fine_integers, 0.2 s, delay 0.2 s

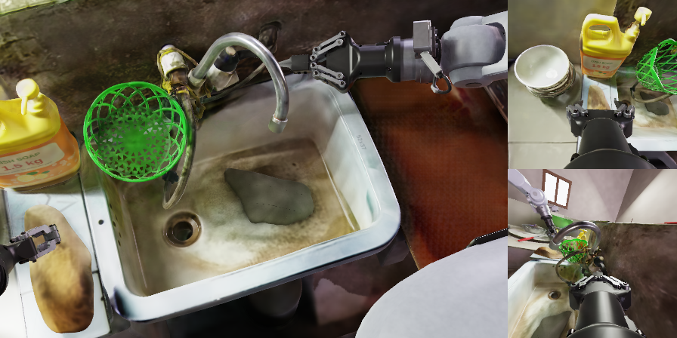R 533 41 318, 37 90 -21, 90 -30 31, 0. L 390 478 255, 51 -11 -85, 1 -99 13, 89. Camera 30 236 1101, 40 -12 -91, -30 -96 0
53263,4115,31773,-15397,-14320,-15446,0,39012,47784,25528,29064,683,7983,8925

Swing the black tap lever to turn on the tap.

51238,642,32379,-15485,-14258,-15340,4000,39008,47788,25526,29065,679,7979,8980
